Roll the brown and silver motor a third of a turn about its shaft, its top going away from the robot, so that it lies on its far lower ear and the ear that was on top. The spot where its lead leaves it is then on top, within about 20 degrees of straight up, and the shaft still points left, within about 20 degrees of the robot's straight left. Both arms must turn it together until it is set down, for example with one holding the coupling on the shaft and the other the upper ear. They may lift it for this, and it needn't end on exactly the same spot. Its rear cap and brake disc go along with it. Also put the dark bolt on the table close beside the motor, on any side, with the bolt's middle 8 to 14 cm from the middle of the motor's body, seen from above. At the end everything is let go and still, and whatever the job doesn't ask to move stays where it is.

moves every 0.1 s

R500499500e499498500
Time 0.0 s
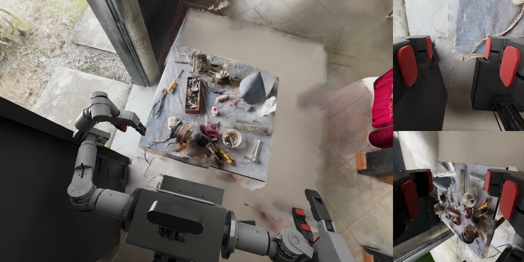C572 R615710236516564575485577438106e632693135 L401777341499600500597501477106e360713319

R503496502500501499500e498495498
R505492504499502498500e495488497
R507489506499503496500e492481496
R509486508498503495500e490475496
R510483511497503494500e488468497
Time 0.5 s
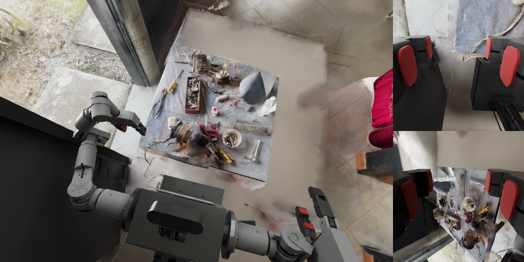C572 R618706238522566572485575436106e629684134 L401777341499600500597501477106e360713319

R512481515496503493500e487462499
R512479519496503491500e485457503
R511478523495502489500e484452508
R510477529494500488500e483448514
R507479535493498486500e483446521
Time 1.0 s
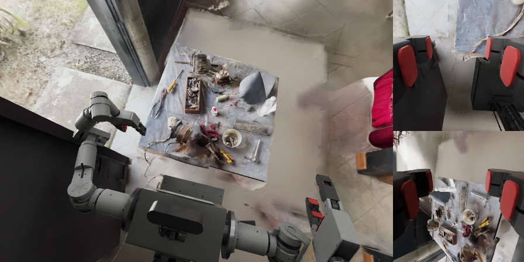C572 R623695250536567565496570429106e621660139 L401777341499600500597501477106e360713319

R503481541492496485500e483444529
R498485547491494485500e484445537
R492491553490491484500e484447545
R484499559490488484500e485451552
R475507562489485485500e486457559
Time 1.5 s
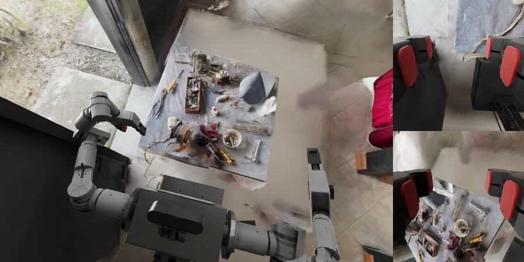C572 R619691277545567559525554420106e613634161 L401777341499600500597501477106e360713319

R467517563488483487500e486463564
R458527562488481488500e487470568
R450536559488479490500e487478570
R443545553488478492500e488486570
R437551544488477494500e488493569
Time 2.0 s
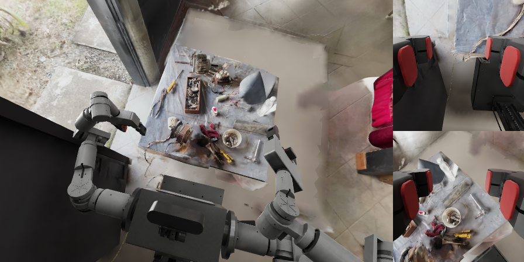C572 R595709307536573558560530426106e606621196 L401777341499600500597501477106e360713319

R432555535489477496500e489500567
R430556526489478498500e489505563
R431554516490479499500e488509557
R434550508491481501500e490512550
R439545502492483502500e491513543
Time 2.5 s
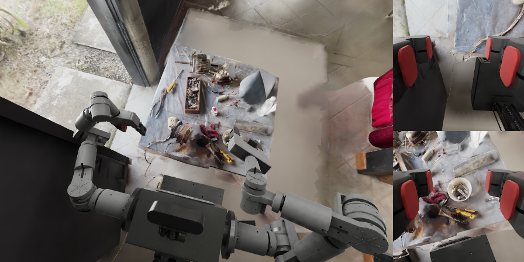C572 R561737317516583553584517448106e601624225 L401777341499600500597501477106e360713319

R446538497493485502500e492513536
R456528496495488502500e494512528
R468520495496491502500e496509519
R480511497498494501500e497505510
R492503499e498502504
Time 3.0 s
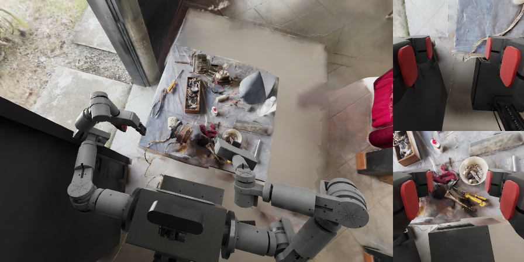C572 R545749315506587548591516461106e599629237 L401777341499600500597501477106e360713319

R497499501
R499498501
R499498501
R498498500
R499498500
R500498501
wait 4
L501500500e500500500
L503501500500502500500e501500500
L506502501499505499500e502501501
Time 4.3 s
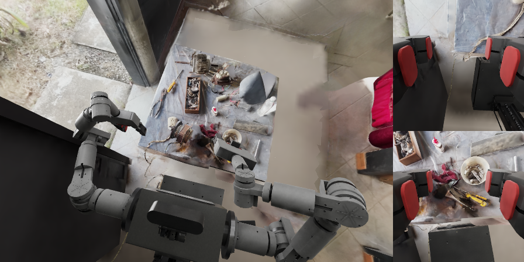C572 R544749315505587548591516462106e599629237 L401777341499600500597501476106e360713319

L510503502499508498500e504501501
L513504502499510498500e505501502
L516506502498512498500e506500502
L518507503498515497500e507500503
L520507504499516497500e508501503
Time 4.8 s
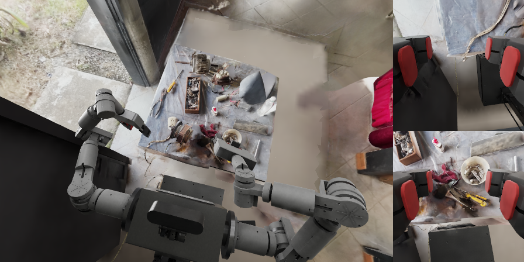C572 R544749315505587548591516462106e599629237 L410780342503600497588496454106e363714320

L522507504499517497500e510501503
L524508505499519496500e511500503
L524509506499520496500e511501503
L524510506499521496500e512500503
L525510506500522496500e512500503
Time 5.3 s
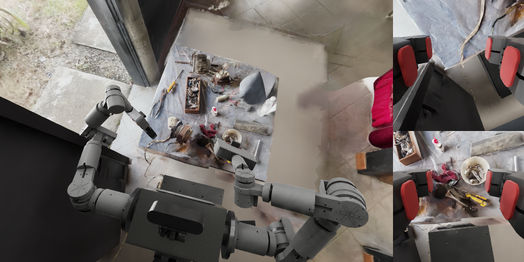C572 R544749315505587548591516462106e599629237 L420784344508599492568489428106e368715321

L526511507501522496500e512500503
L526511508501522496500e513500503
L524512508501523496500e513501503
L523512509502523496500e513501502
L523512509502522496500e512500502
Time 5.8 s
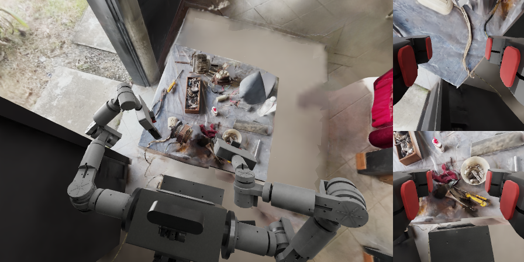C572 R544749315505587548591516462106e599629237 L433790348512599490532487406106e374715322

L522512509502522496500e512500502
L520512510503522496500e512500502
L519512509503521497500e512500501
L518512509503520497500e512500501
L517511509503519497500e511500501
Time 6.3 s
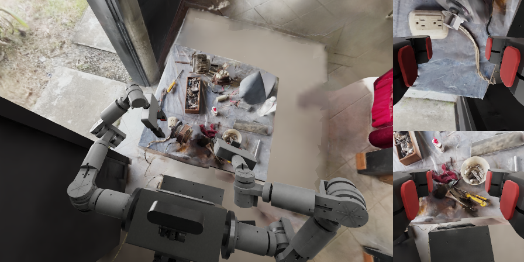C572 R544749315505587548591516462106e599629237 L444797353514598490489491401106e381715323

L514511509504517498500e510500501
L513510508504516498500e509500501
L511509507503515498500e509499501
L509508506502513499500e508499501
L508507506502511499500e508499501
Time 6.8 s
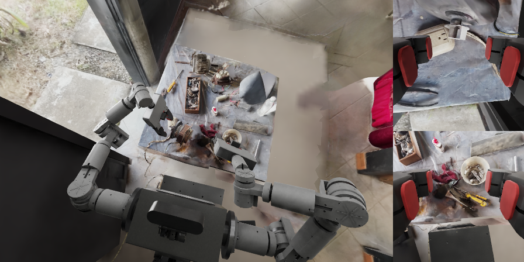C572 R544749315505587548591516462106e599629237 L450802357515598491462497407106e385715323

L506505505502508499500e505500500
L504504503502506500500e503500500
L503502502501504500500e502499500
Le501500500
hold
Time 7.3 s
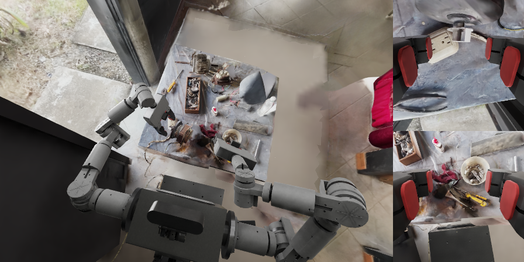C572 R544749315505587548591516462106e599629237 L451803358515599491455499411106e386715323

hold
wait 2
L502502499500500500495
L503505498500499500495
L504505498500499500492
L504505498500500500492
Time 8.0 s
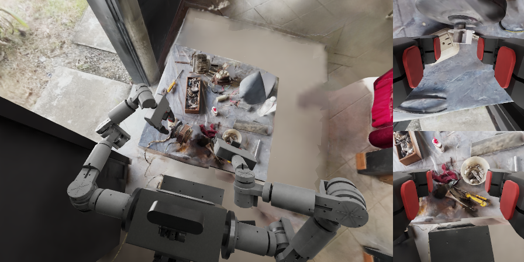C572 R544749315505587548591516462106e599629237 L452805358515599492456499410087e387716323

L504504498500500500492
L503504498500500500492e506508498
L502503498500500500492e506509497
L502503499500500500492
L502503499500500500492
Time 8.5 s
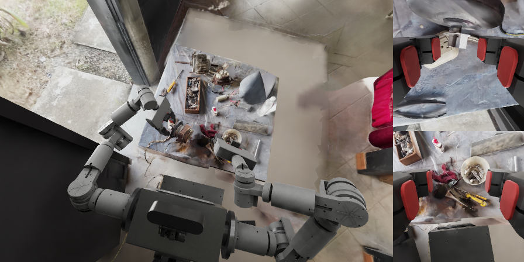C572 R544749315505587548591516462106e599629237 L454807357515599492456499410055e389719322

L502503499500500500492
L502502499500500500492
L502502499500500500492
L502502499500500500492
L501502499500500500493
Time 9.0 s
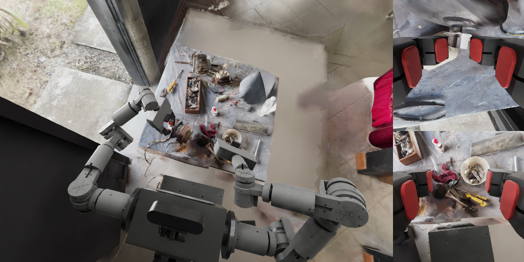C572 R544749315505587548591516462106e599629237 L454808356514599492456499410027e389720322

L502501500500500500495
L502501499500500500494e506506498
L502501499500500500495e505507498
L502502499500500500495
L502502499500500500495
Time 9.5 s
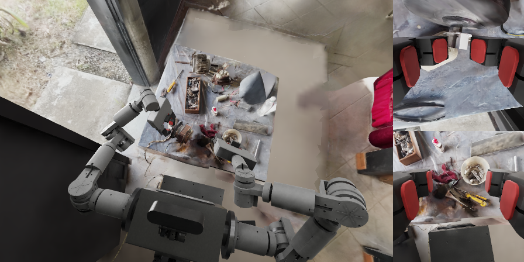C572 R544749315505587548591516462106e599629237 L454809356513599492456498410017e391722322

L503502499500500500495
L502501500500500500495
L502501500
L503501499
L502501499
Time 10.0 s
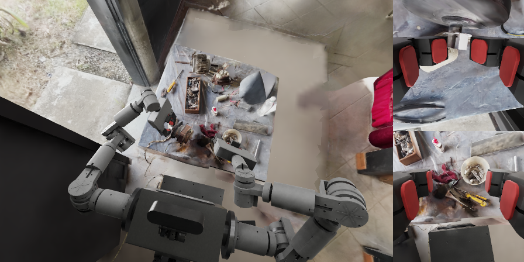C572 R544749315505587548591516462106e599629237 L455810356513599492455499411013e391722321

L502500500500499499506
hold
hold
hold
hold
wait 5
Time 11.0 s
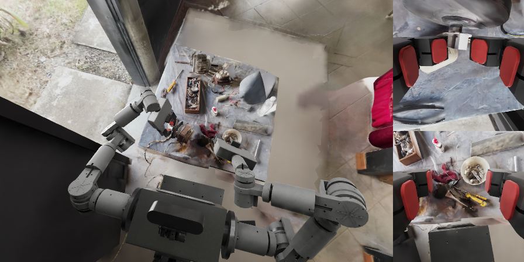C572 R544749315505587548591516462106e599629237 L455810355514599492456499410012e391723321

L500500496500498500500
L501500492500495500500
L502500488500492500500
L502501487500491500500
L500501491500494500500
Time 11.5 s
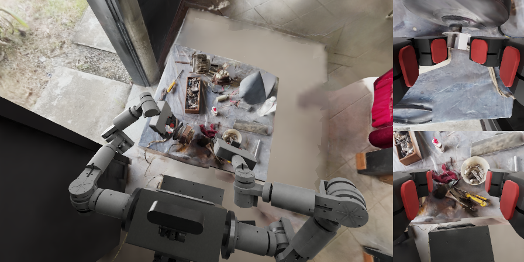C572 R544749315505587548591516462106e599629237 L456810351515599494466499406012e389726320

L501500492500494501500
L502500490500493501500
L502500489500492500500
L503501490500493500500
L503502492500494500500
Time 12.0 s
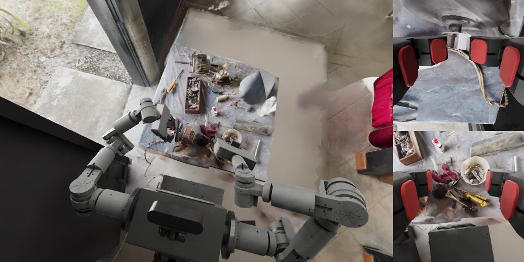C572 R544749315505587548591516462106e599629237 L458810346515599496480499402010e388731318

L503501493500495500500
L502501493500495500500
L501501495
L501501496500497500500
L502501496500497500500
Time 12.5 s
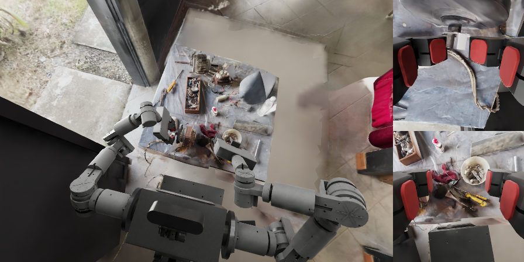C572 R544749315505587548591516462106e599629237 L459810343516599497487499401009e389733317

L502501495500497500500
L502500496501497500500
L502500496501497500500
L501501497500497501500
L500501498
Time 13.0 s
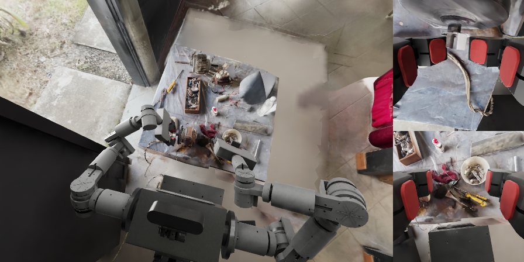C572 R544749315505587548591516462106e599629237 L460811341516599498494499400008e389735316

L501500498500499500500
L501500498500498500500
L501501498
L501500498500499500500
L501500498500499500500
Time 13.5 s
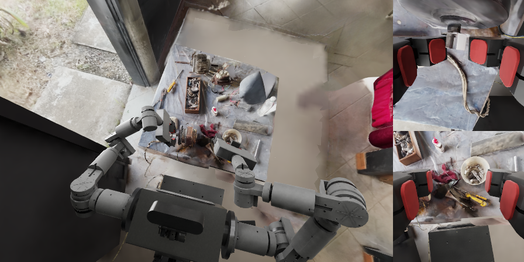C572 R544749315505587548591516462106e599629237 L461811340516599498497499400008e390736316

L501501498500498500500
L501500499
L501500499501499500500
L501500499
L501501499500499500500
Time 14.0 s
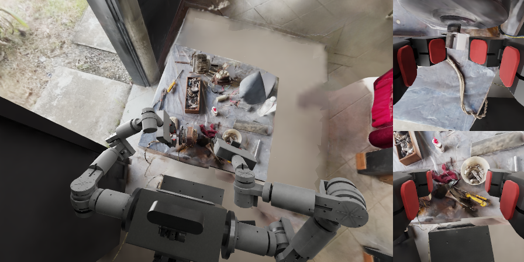C572 R544749315505587548591516462106e599629237 L461811339516599499500499400007e390737315

L501501498
L501500498500498500500
L501500499
L501500499
hold
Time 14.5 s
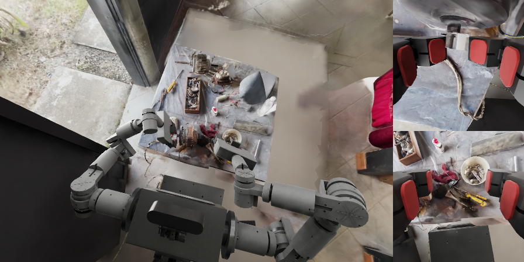C572 R544749315505587548591516462106e599629237 L462811338516599499502499400007e391737315

hold
hold
hold
L500500500500500500540
L500500500500500500540
L499500500500500500540
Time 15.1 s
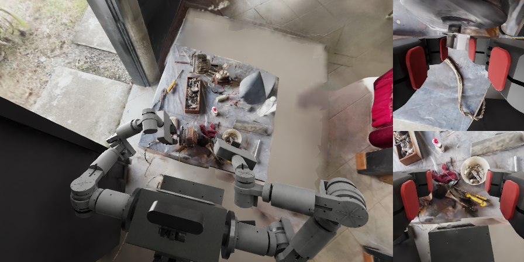C572 R544749315505587548591516462106e599629237 L462810339516599500502499400055e391737315

L500500500500500500540
L500500500500499500540
L499501500500500500524
L499501500500500500509
hold
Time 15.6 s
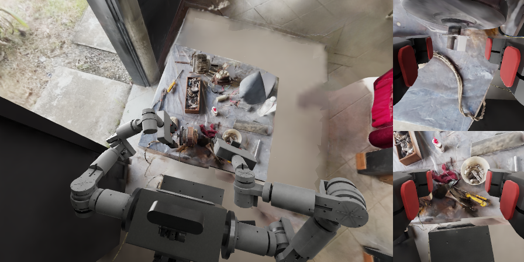C572 R544749315505587548591516462106e599629237 L463810338517599500502500400106e391737315

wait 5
L501500500
L502500501500501500500
L502500501500502500500
L502500501
L502500502500502500500
L502500502
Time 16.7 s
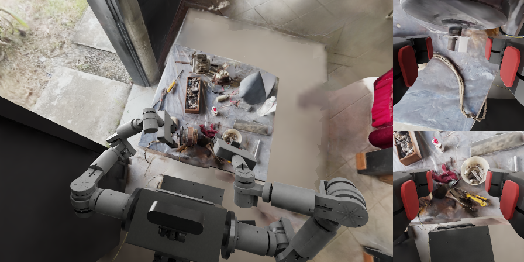C572 R544749315505587548591516462106e599629237 L463811339517599499499499400106e392737315

L503500501500502500500
L502500501
L502500501
L502500501
L503500502
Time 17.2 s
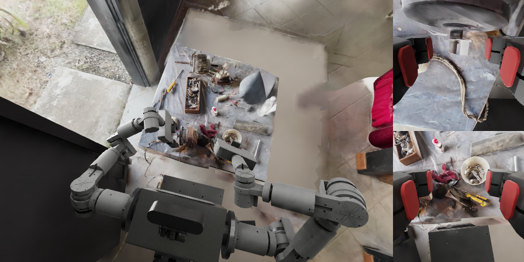C572 R544749315505587548591516462106e599629237 L464811339517599499498499400106e392736315

L502500502
L502500501
hold
hold
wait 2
L500500500500501500495
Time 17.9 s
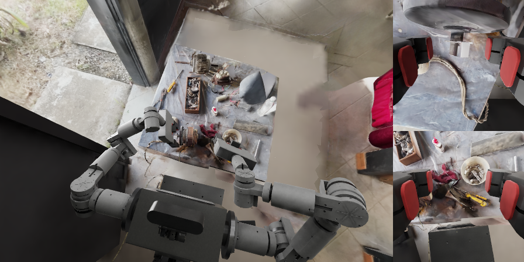C572 R544749315505587548591516462106e599629237 L465811340517599499498499400100e393736315

L500500500500501500495
L500500501500500500492
L500500500500500500492
L500500500500500500492
L500500500500500500492
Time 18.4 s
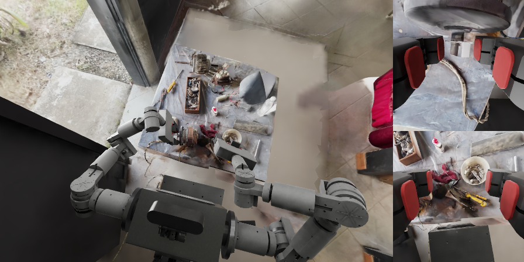C572 R544749315505587548591516462106e599629237 L465811340517599499497499400074e393736315

L500500500500500500492
L500500500500500500492
L500500500500500500492
L500500500500500500492
L500500500500500500492
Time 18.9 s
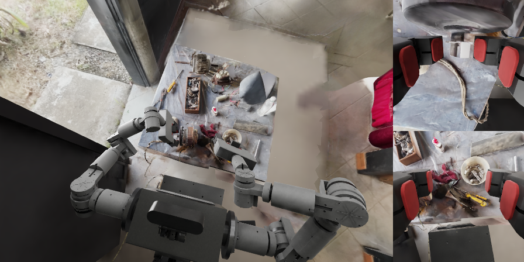C572 R544749315505587548591516462106e599629237 L465811339517599498497499400044e393736315

L500500500500500500492
L500500500500500500492
L500500500500500500492
L500500500500500500495
L500500500500500500492
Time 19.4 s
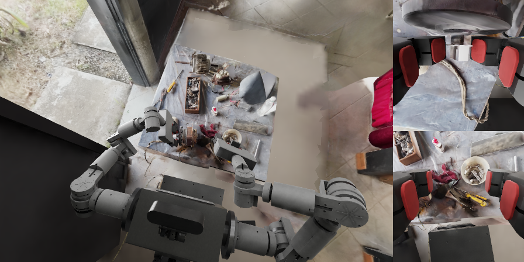C572 R544749315505587548591516462106e599629238 L465811339516599498497499400024e393736315

L500500500500500500494
L500500500500500500495
L500500500500500500495
L500500500500500500495
L500500500500500500506
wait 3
R498504502e497502505
R493515506498498498500e493509517
R485529511497495497500e486519532
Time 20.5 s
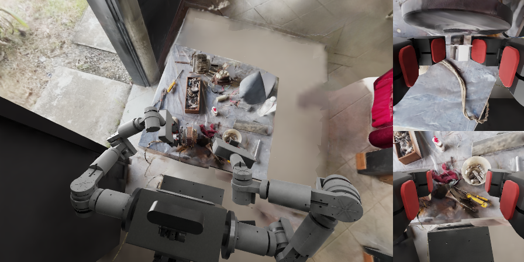C572 R542753317505588547592514463106e596633243 L465811339516599498497499400023e393736315

R477544514496492496500e482530544
R468556514495490496500e476541551
R458564510495488497500e471551552
R449569503495487498500e468558548
R442569495495486499500e465563541
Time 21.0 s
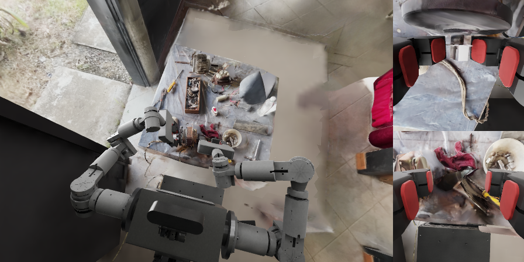C572 R524780323502591542597508479106e585653265 L465811339516599498497499400023e393736315

R437564487496486500500e465564532
R437556481497488501500e467559522
R443544479497490502500e471550514
R500500500500500500500
R500500500500500500500
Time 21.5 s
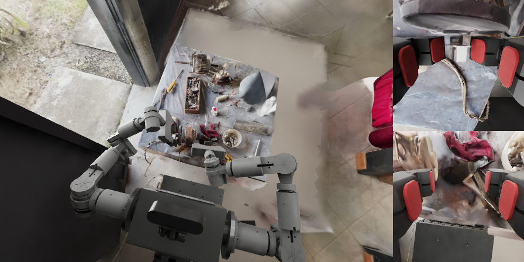C572 R514793322500592540599506487106e579666272 L464812340515599498497499400024e393736315

R497504515503500499500
R496504504
hold
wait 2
R500499496
R501499493
